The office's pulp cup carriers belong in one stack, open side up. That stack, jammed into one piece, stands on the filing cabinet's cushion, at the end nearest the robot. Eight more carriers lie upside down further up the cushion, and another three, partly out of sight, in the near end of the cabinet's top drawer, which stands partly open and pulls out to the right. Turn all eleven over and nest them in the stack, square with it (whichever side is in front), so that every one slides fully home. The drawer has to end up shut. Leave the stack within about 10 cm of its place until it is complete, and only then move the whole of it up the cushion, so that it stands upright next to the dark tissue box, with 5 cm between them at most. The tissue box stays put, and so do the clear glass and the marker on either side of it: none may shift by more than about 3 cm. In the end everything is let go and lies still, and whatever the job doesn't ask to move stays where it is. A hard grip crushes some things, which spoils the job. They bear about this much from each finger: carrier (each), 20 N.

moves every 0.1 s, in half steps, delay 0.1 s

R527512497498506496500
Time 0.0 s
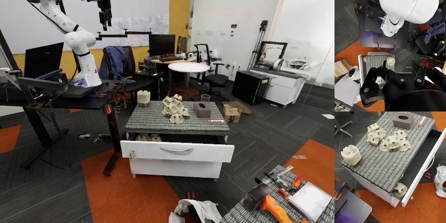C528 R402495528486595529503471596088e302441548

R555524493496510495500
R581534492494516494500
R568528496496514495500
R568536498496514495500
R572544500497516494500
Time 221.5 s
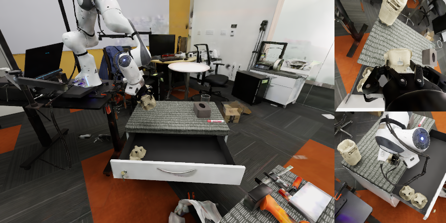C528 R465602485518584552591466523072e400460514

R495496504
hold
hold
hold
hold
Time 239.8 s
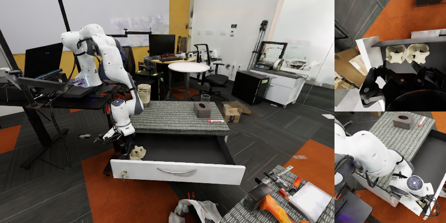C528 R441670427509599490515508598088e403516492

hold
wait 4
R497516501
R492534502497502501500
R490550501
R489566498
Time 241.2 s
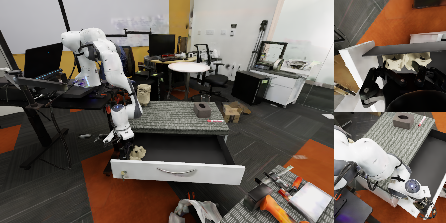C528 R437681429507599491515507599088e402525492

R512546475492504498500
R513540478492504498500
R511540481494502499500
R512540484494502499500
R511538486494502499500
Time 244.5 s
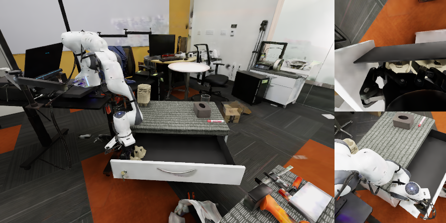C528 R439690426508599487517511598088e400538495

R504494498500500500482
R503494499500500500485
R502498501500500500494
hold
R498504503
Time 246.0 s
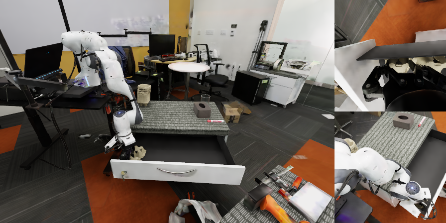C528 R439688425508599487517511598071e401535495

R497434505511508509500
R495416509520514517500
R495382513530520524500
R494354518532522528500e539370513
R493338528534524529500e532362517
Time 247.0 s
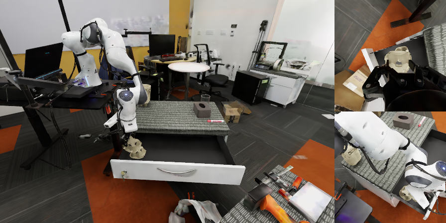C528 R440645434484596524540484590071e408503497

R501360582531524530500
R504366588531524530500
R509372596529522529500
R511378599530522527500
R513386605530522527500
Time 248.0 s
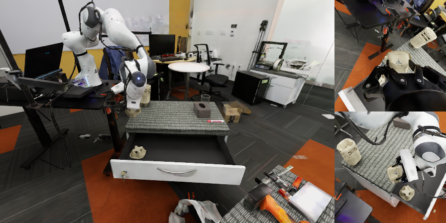C528 R440602472466565568571470564071e408485502

R522462564514516508500
R522470550511514504500
R522476541508512502500
R524478535506510501500
R524478530506510501500
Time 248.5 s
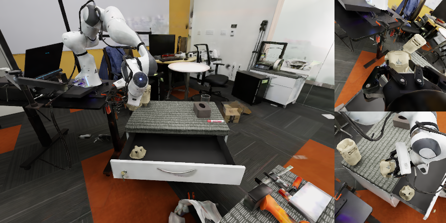C528 R440597480466558574576471558071e408483504

R525480529504510500500
R525480529505510499500
R525480529505510499500
R524482523505508499500
R524486519503508499500
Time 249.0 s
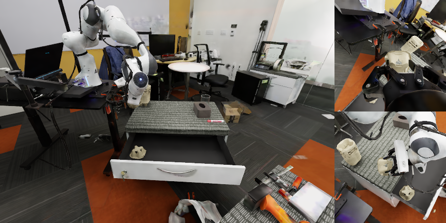C528 R440595483466556576578471556071e407482504

R524490514501506498500
R523490511501506498500
R523490511502506497500
R524490510502506497500
R519492507
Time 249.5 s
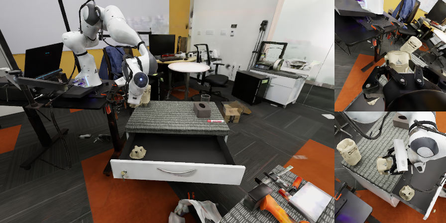C528 R442595485468555577578470554071e408482504

R512494503
R506498501
R501500498
hold
R498502496
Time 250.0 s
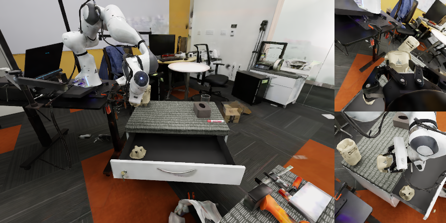C528 R443594485469555578579469553071e408481505

R498502496
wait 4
R503490527506504506500
R504478556513508510500
R507470578517512515500
R504476565513510513500
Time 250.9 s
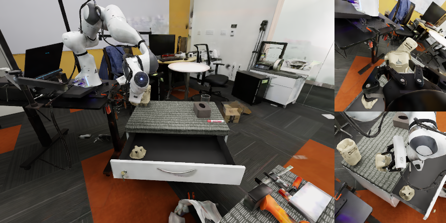C528 R444591491470550581582470549071e408481506

R503472569513512513500
R504466576516514512500
R506460589520516514500
R502466571516512512500
R502468575516512512500
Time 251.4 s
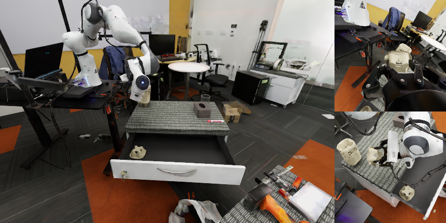C528 R445587504472538588587472540071e409479508

R503468581517514515500
R505466594519516516500
R503472574513512513500
R502472575515512514500
R503470581517514515500
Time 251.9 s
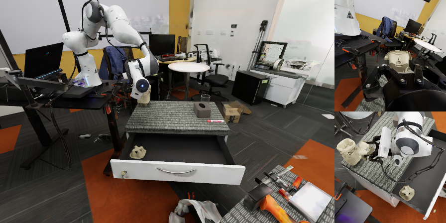C528 R446583518475526593592476531071e409477510

R504468593520516517500
R501476573514512511500
R502478575515512514500
R503476581517514515500
R505474594519516516500
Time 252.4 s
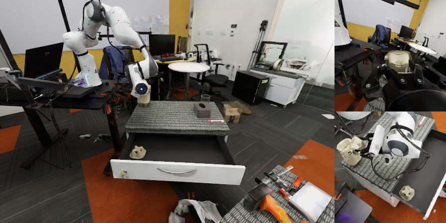C528 R448580532481513597596481521071e410476512

R501478573513512513500
R501480577515512514500
R503482581516512516500
R505482594518514517500
R501486573513512513500
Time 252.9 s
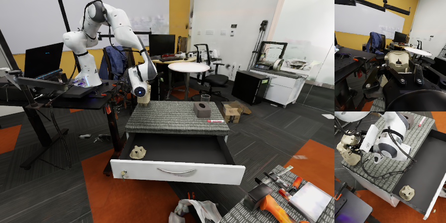C528 R449578547489500599599487511071e411476514

R502490575513512513500
R504494579514514515500
R506498592518514517500
R504504572512510514500
R503520569515512518500
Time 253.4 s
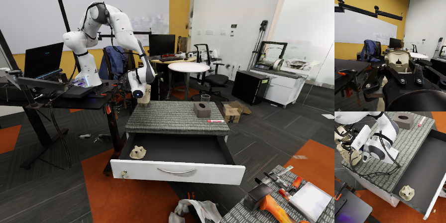C528 R449576561497487599600495502071e412477516

R506532569522518522500
R506546550517514519500
R501556531512510512500
R502552513505504508500
R508544502
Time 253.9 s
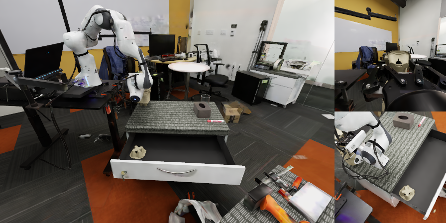C528 R449582570505478597600505496071e415483517

R513532498
R514524496
R513520498
R512516500
R510514499499502497518
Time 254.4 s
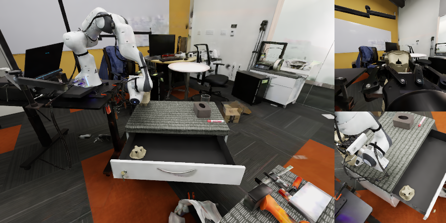C528 R449585570505478597600506496071e416486516

R509512501499502497518
R509512501499502497515
R507508500501502498507
R503506499
R500504500
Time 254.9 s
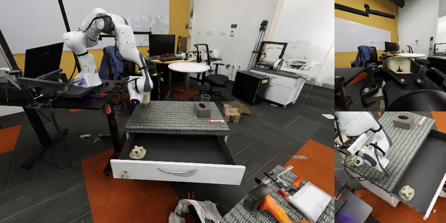C528 R450587570507478597600505494088e416487515

hold
hold
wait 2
R496500500
R495514492486500501500
R495530485470502503500
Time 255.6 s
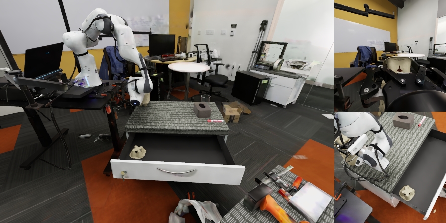C528 R451588570507479597600505494088e416487515

R493538480460504504500
R491534476455506506500
R487530478451506508500
R488526481449508507500
R491512488464506506500
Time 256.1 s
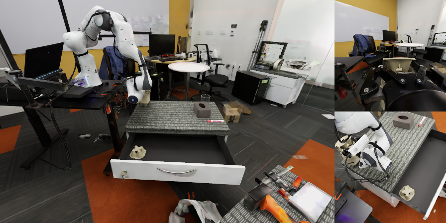C528 R450599564509505599599505490088e415482517

R491498492478506506500
R492496486488506505500
R492496479494506506500
R493496465495506504500
R490494454498506503500
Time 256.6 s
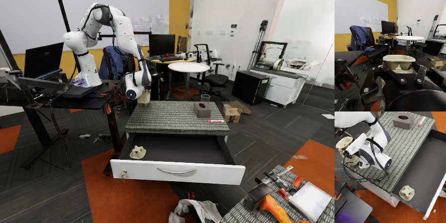C528 R450600562510514599599505489088e413477519

R490490438
R490488427
R498476420
R505468424
R509464441
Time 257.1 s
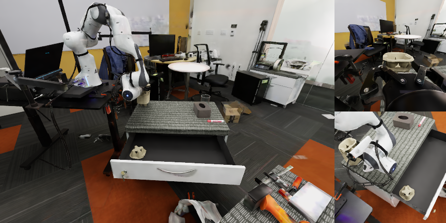C528 R450599550513516598599504486088e412476516

R520446447
R531430447502496504500
R525438461502496504500
R514450476
R502466489
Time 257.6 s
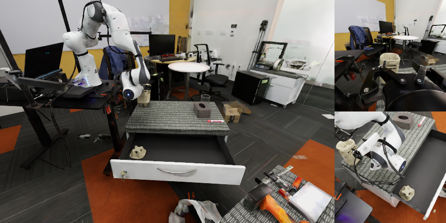C528 R455592541513516598599504486088e410475513

R492478498504498505500
R489482498504498505500
R489482498504498505500
R492484498
R497488498
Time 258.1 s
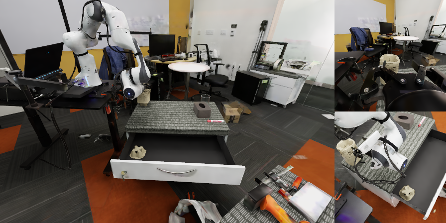C528 R454591541512514598599505487088e409474513

R498492499
R500494500
hold
hold
hold
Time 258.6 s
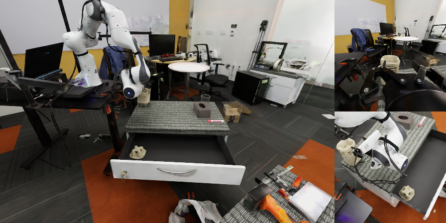C528 R454590540511514598599506488088e409474513

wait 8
R502500501493494452500
R502500501488486407500
R496504472481482410500
R491508441476480435500
R491508420474482457500
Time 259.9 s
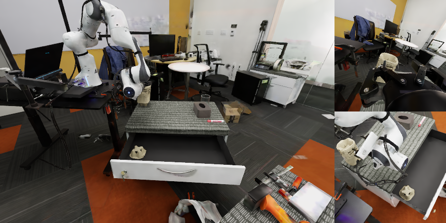C528 R453590539509517598595470497088e408473513

R495516406472484469500
R497530403471484474500
R498538408472482477500
R496550412472482477500
R496560412472480477500
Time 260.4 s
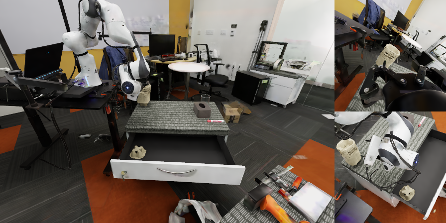C528 R450592522503534594589456513088e406471511

R497564415474480478500
R497570415473480479500
R495578414473480479500
R496578416474480480500
R496582416474480480500
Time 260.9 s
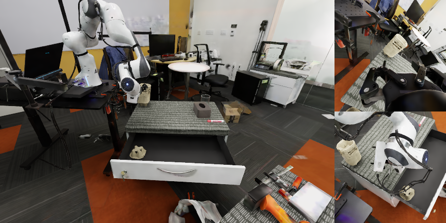C528 R448601508498550586581451531088e406473510

R496584416475478479500
R497582419475480479500
R497584419474478480500
R498586417473478479500
R497584422474478480500
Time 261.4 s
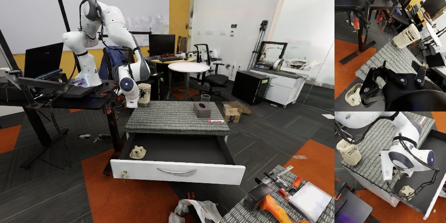C528 R446612494496565576571449548088e408477508

R497586422474478480500
R496590421473478479500
R496588424474478480500
R495590425474478480500
R495592425474478480500
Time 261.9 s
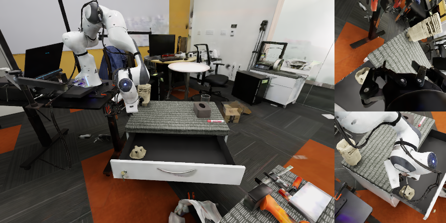C528 R445624481496578563560451564088e409481507

R496590428474478480500
R499592427474480480500
R500594428474480480500
R505594433475480479500
R508598435476482477500
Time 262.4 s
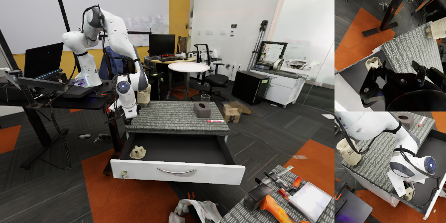C528 R442636468496588547546460579088e410487506

R510602436475482476500
R509600441476482477500
R510604443475482476500
R512604444476482474500
R512600449477484475500
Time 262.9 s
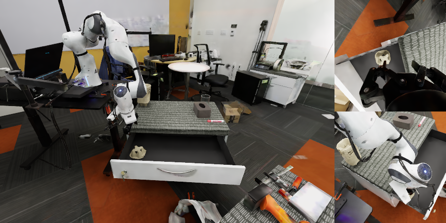C528 R441650457501595531532470590088e411494503

R512582460485488482500
R513574470487490483500
R517568475489492484500
R517566480489492484500
R514564485490494485500
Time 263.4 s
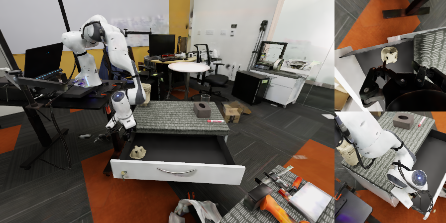C528 R441660452506597522523477594088e410501500

R513558487491494488500
R512554488491496488500
R512550488493496489500
R511548490493496489500
R511546490494498490500
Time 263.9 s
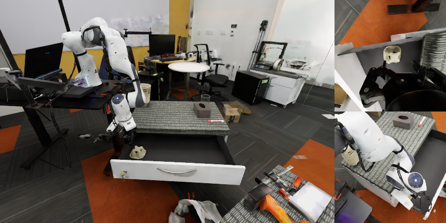C528 R441665450509598517519481596088e410505499

R510544492494498490500
R509538493496500491500
R508534495498500492500
R508530495500500493500
R509528496500500493500
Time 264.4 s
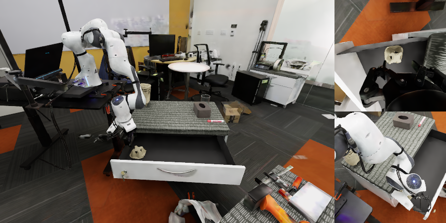C528 R441667450510598515518483597088e409508498

R508526498500500493500
R507528500500500493500
R504526498500500493500
R502518497
R502510497
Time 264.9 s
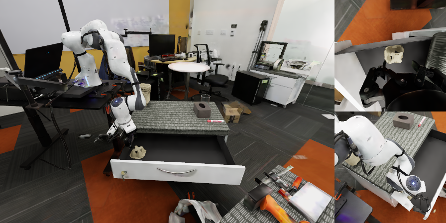C528 R442670449513598515517483597088e408510497

R504502498
R504496500
R503494502
R501496503
R498496503
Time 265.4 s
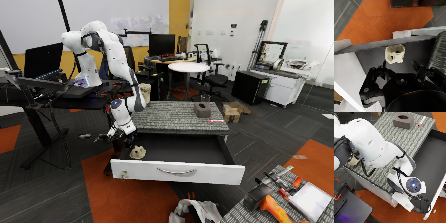C528 R443671449514598515517483597088e408511496

R498496503
R498496503
R498496503
R498496503
R498496503
R496496502
R496496502
R496496502
R496496502
R496496502
R497496501
R497496501
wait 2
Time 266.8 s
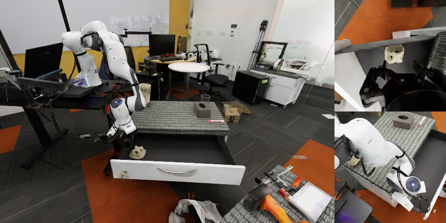C528 R442670449514598515517483597088e408511496

hold
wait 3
R496518502
R491534507499502502500
R492552509
R491566511
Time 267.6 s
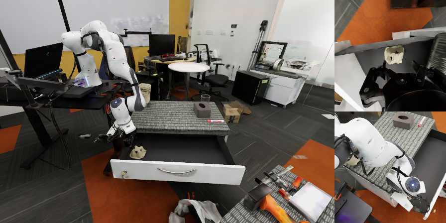C528 R441671450513598515518483597088e408512497

R499574509
R510574503
R515564497
R517558494
R520552493
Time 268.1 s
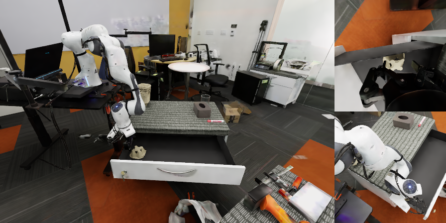C528 R439680453511598515517483597088e408518497

R520548493
R518542492497504498500
R517540494
R516540496
R516540496
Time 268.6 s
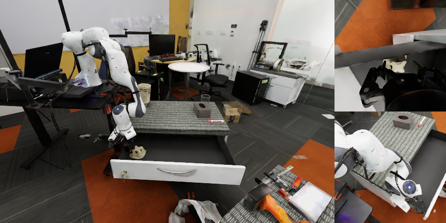C528 R440684453511598515517483597088e408523498

R515538495
R513534494
R513530494
R511526493
R511522493
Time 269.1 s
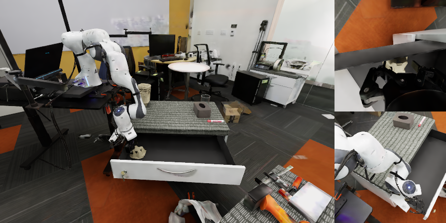C528 R440686453511598515517484597088e407525498

R510522494
R510520494
R508520495
R506514497
R504508498
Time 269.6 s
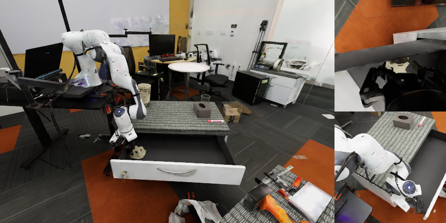C528 R441689453512598514519484597088e407528498

R504502498
hold
R499496497
R498496499
R497496501
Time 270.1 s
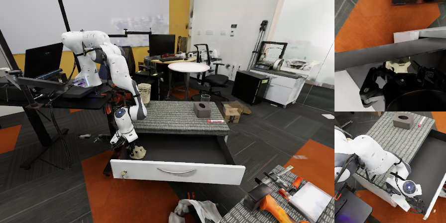C528 R442689452512598513518485597088e407529499

R496498502
R498496503
R498496503
R499496502
R499496502
R499496502
R499496502
R499496502
R499496502
R499496502
R498496503
R498498503
R498498503
R498498503
